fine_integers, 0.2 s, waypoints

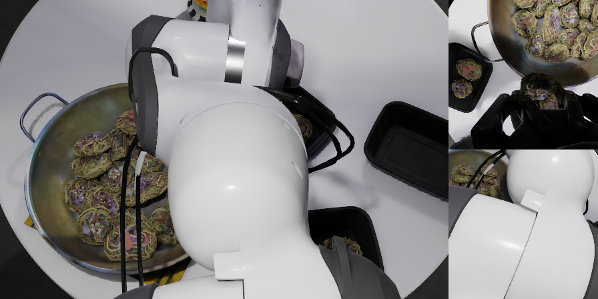R 590 -296 162, -1 10 -99, 100 8 0, 54. Camera 141 -13 1105, 40 -25 -88, -53 -85 0
59017,-29620,16202,-20782,-22519,-1014,5443

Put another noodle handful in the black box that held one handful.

55546,-30664,15670,-20791,-22947,-837,1464
